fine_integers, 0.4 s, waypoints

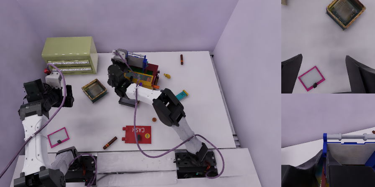R 499 42 235, 95 -31 5, -31 -95 0, 7. L 268 343 217, 74 -9 -67, -12 -99 0, 86. Camera -156 -6 958, 51 -3 -86, -4 -100 1
49917,4177,23480,19938,-3112,20994,672,26838,34336,21694,28196,-1701,12568,8598

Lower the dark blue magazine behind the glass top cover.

49938,4087,23748,19961,-3122,20984,0,26835,34333,21680,28202,-1702,12538,8647
